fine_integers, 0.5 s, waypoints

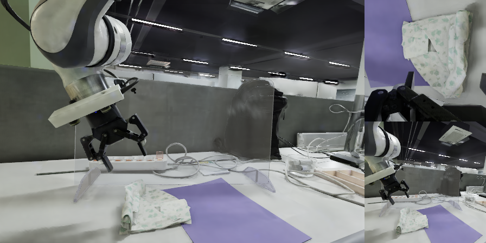R 506 263 133, -8 -45 -89, 26 85 -46, 89. Camera 55 324 291, 91 -40 -10, -40 -91 6
50581,26334,13298,-4254,-30064,7390,8860

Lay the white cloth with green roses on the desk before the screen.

49642,26643,13632,-3930,-29785,6957,8840
